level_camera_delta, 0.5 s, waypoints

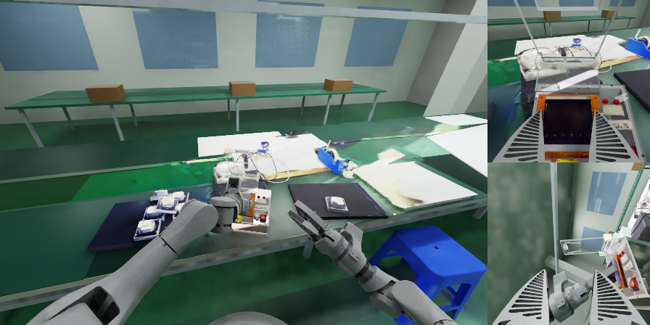R 179 473 502, -70 -36 62, -5 89 46, 83. L -14 556 648, 12 57 82, 99 1 -15, 87. Base. Camera 685, 0 50 87, 100 -1 0

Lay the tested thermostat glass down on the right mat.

R500500500500500500502 L498483495500500500493 B500500500
